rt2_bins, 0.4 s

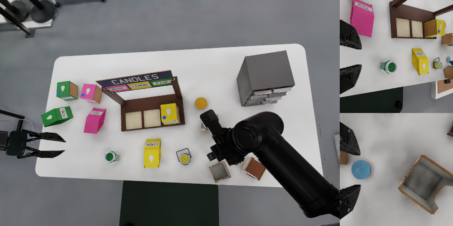R 356 -275 29, 0 0 -100, 51 -86 0, 55. L 348 317 157, 2 -64 -77, -100 -4 0, 30. Camera 305 -201 861, 24 16 -96, 4 -99 -15

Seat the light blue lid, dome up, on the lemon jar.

0 128 128 119 128 128 128 109 128 128 128 128 128 128 174
